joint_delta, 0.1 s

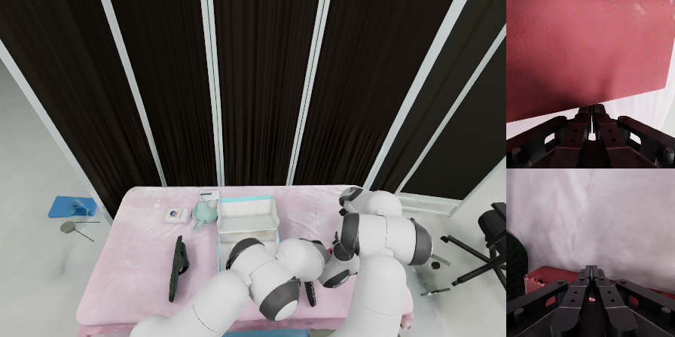R joints -7 35 -15 -110 34 119 -111, 519 -377 42, -17 44 -88, 32 -82 -47, 2. L joints -53 50 -8 -95 5 173 -127, 382 -429 41, 17 -44 -88, 32 -82 47, 2. Camera -106 48 1165, 70 -2 -71, 0 -100 2

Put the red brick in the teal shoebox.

R501497500498499500502499 L499498501498497498500499
